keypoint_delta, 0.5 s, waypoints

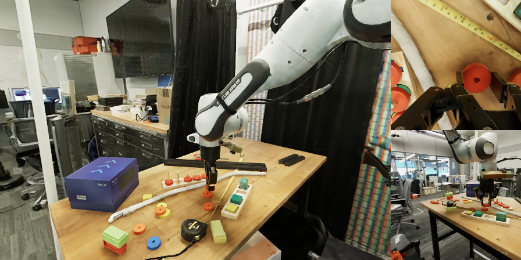R 45 390 655, 0 100 1, 10 1 -99, 36. Camera 432, -1 25 97, 100 3 0

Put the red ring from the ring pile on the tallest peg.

R404422529501500465498500535
